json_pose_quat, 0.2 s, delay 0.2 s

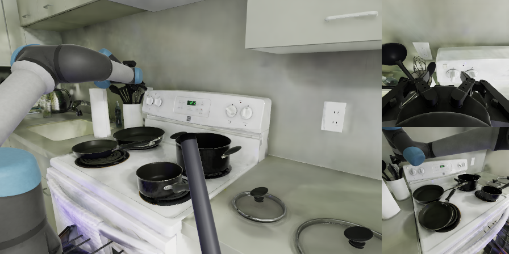R 784 581 278, 79 1 -62, 1 -100 0, 85. Camera -76 -496 378, 75 61 -24, 63 -78 0
{"arm": {"position": [0.784, 0.581, 0.278], "rotation": [0.003, -0.899, -0.002, -0.437], "gripper": 0.085}}

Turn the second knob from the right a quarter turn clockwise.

{"done": true}
